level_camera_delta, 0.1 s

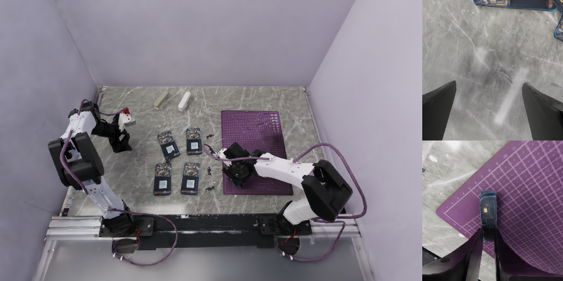R 130 924 360, -24 95 18, 64 1 77, 16. L -339 864 524, 63 73 28, 42 -1 -91, 86. Camera 954, 2 85 52, 100 -3 0

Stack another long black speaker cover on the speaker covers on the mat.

R500500500500500500484 L500500500500500500500
